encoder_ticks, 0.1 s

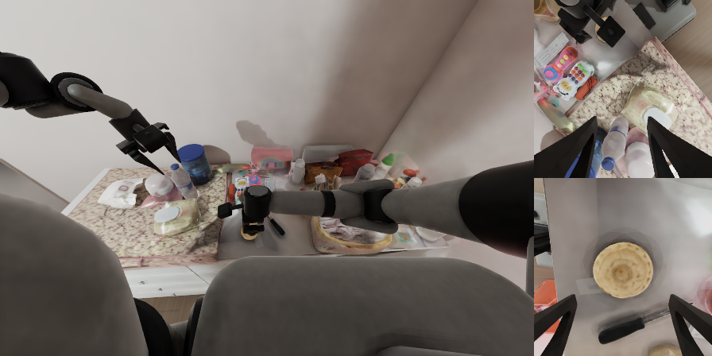R joints -37 8 -81 -108 -37 80 -73, 350 116 75, -2 10 -99, 99 17 0, 89. L joints -81 89 -73 -99 15 -41 -79, 372 314 334, -5 -30 -95, -78 61 -14, 47. Torso joints 704. Base. Camera 65 60 604, 70 0 -72, 0 -100 1
1622,2135,1131,814,1631,2956,1218,89,1131,3063,1216,918,2219,1577,1145,47,704,0,0,2048

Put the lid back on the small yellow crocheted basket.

1653,2122,1131,858,1624,2943,1240,90,1131,3063,1216,918,2219,1577,1145,48,704,0,0,2048
